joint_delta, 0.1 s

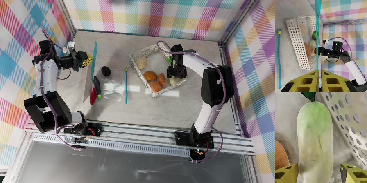R joints 20 109 78 -51 6 16, 367 -194 55, 18 -5 -98, 5 -100 6, 55. L joints 26 71 59 -49 72 -22, 294 274 258, 55 -78 -28, 6 -31 95, 3. Camera -185 3 860, 47 3 -88, 10 -100 2

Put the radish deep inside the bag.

R498534494530480501501 L500500500500500500497
